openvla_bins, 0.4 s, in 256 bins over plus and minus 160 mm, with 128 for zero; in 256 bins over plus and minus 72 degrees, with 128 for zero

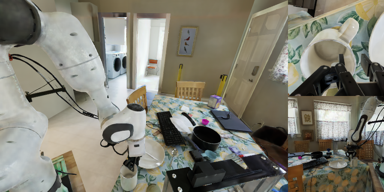R -49 357 593, -5 92 40, 57 -30 77, 34. Camera 650, 5 -91 -40

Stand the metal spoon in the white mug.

142 94 118 128 137 132 98
